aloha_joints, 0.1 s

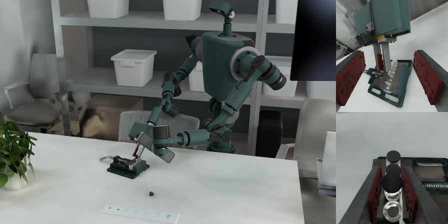R joints 151 -124 -8 29 30 -33 -127, 527 187 84, 59 50 -64, 64 -76 0, 17. L joints -131 -84 82 -57 -70 113 128, 488 291 166, -17 -92 -35, -73 36 -58, 44. Camera 947 1738 870, -32 -88 -34, -94 34 0
[-2.286, -1.462, 1.423, -0.989, -1.227, 1.966, 2.234, 0.51, 2.637, -2.157, -0.131, 0.509, 0.529, -0.578, -2.216, 0.20]

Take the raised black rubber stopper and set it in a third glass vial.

[-2.287, -1.462, 1.423, -0.989, -1.227, 1.966, 2.234, 0.51, 2.634, -2.163, -0.133, 0.495, 0.534, -0.575, -2.221, 0.00]
